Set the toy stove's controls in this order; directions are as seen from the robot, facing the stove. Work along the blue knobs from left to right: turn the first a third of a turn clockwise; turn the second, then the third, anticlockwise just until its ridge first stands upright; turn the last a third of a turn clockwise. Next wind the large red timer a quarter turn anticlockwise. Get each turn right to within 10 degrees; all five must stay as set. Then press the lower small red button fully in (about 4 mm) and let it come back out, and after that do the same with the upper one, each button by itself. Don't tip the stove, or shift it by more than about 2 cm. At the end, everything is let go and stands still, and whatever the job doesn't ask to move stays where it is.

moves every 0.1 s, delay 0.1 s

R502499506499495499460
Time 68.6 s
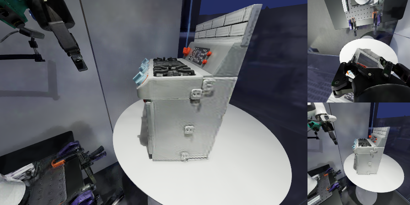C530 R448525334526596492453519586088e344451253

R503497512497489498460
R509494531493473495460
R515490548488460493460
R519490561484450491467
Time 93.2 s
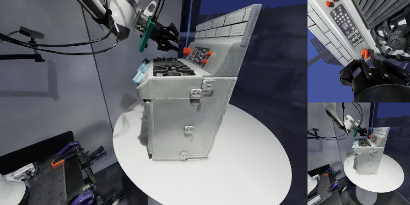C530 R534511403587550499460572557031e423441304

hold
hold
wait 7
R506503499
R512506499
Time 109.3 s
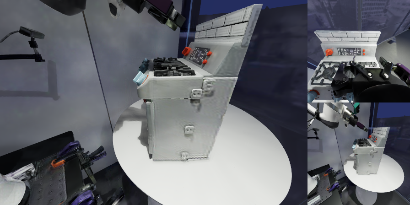C530 R521496346585552499498500400088e377432285

done
